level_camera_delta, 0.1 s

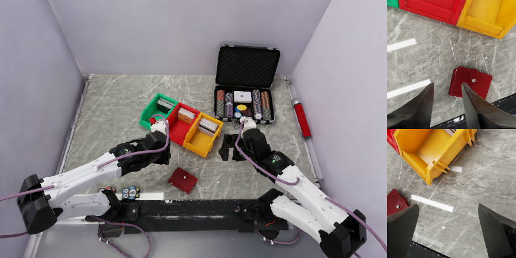R 169 814 393, -36 64 68, 93 26 25, 85. L -95 811 371, 28 73 62, 96 -17 -23, 40. Camera 960, 2 86 51, 100 -2 0

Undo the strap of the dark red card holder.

L529508493502509510499
